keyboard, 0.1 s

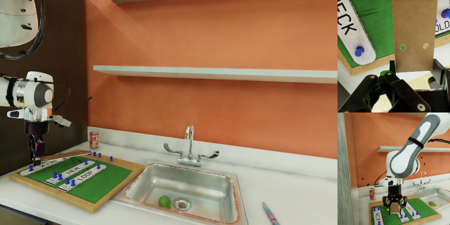R -517 320 618, -7 99 -7, 76 1 -65, 52. Camera 532, 1 16 99, 100 -5 0

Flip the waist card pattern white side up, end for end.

> d1 r7 w1 k1 e4 j1 x40
